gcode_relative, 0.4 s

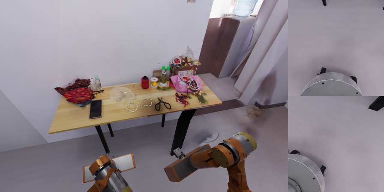R 526 -124 144, 31 17 -94, 49 -87 0, 84. L 509 127 142, 33 9 -94, 29 -96 1, 84. Base. Camera 291 -4 720, 75 3 -66, 2 -100 -2

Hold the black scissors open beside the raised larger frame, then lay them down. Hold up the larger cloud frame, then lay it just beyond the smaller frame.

M100 (base) 20.4 -0.6 0.0
